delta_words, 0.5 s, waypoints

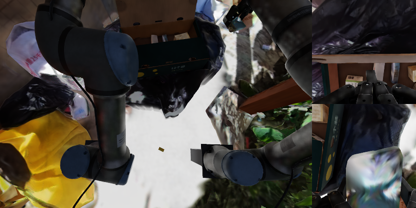R 367 562 573, -9 100 0, 90 8 43, 72. L -64 472 674, -9 100 0, 98 9 20, 0. Camera 1202, -2 96 27, 100 2 0

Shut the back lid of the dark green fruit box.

R up 1 tipaway 0 close 40 L left 7 away 30 tipaway 0
